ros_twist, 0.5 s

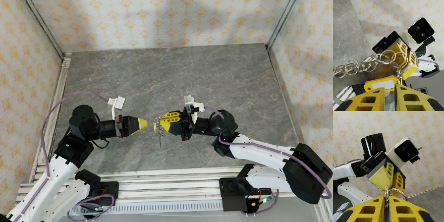R 155 10 314, 6 97 25, 93 4 -37, 3. L 152 75 305, 18 -98 -11, -34 -17 93, 9. Camera -170 -3 975, 48 0 -88, -3 -100 -2

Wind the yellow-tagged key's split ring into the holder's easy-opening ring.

right_twist: {linear: {x: -0.010, y: 0.001, z: 0.017}, angular: {x: 0.09, y: -0.02, z: 0.16}}
right_gripper: {position: 0.000}
left_twist: {linear: {x: 0.009, y: -0.005, z: 0.010}, angular: {x: 0.00, y: -0.08, z: -0.32}}
left_gripper: {position: 0.008}
